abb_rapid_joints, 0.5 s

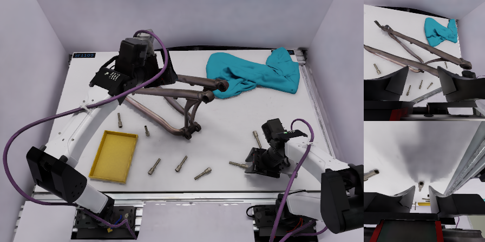R joints 11 71 31 -48 -10 113, 173 -210 26, 2 17 -99, -98 18 1, 41. L joints -27 87 91 -39 0 -27, 379 97 295, 73 -37 -58, -17 -91 38, 86. Camera -176 24 953, 51 1 -86, 0 -100 -2
T_ROB_R: MoveAbsJ [11.2,70.8,31.2,-47.7,-9.7,112.8], vmax, fine, tool0;
T_ROB_R: g_MoveTo 41.3;
T_ROB_L: MoveAbsJ [-26.7,87.4,90.7,-39.0,0.5,-27.0], vmax, fine, tool0;
T_ROB_L: g_MoveTo 86.2;

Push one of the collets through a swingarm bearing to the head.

T_ROB_R: MoveAbsJ [12.0,72.6,28.6,-42.2,-9.3,114.2], vmax, fine, tool0;
T_ROB_R: g_MoveTo 41.7;
